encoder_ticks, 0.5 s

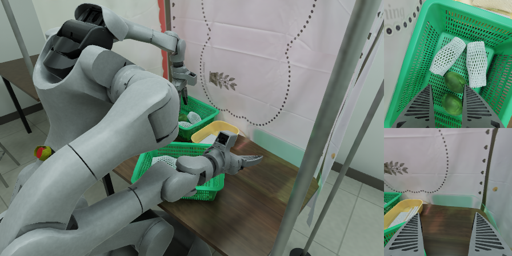R joints -128 4 8 -164 5 -18 7, 337 -256 221, 93 0 -37, 0 -100 -1, 119. L joints -47 42 116 -79 -34 43 -56, 594 264 107, 6 -3 -100, -97 -24 -5, 73. Camera -302 -542 782, 64 52 -56, 63 -77 0
592,2093,2134,181,2102,1848,2123,119,1517,2528,3370,1154,1667,2535,1409,73

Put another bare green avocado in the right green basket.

592,2093,2134,181,2102,1848,2123,119,1574,2561,3248,1208,1557,2819,1479,72
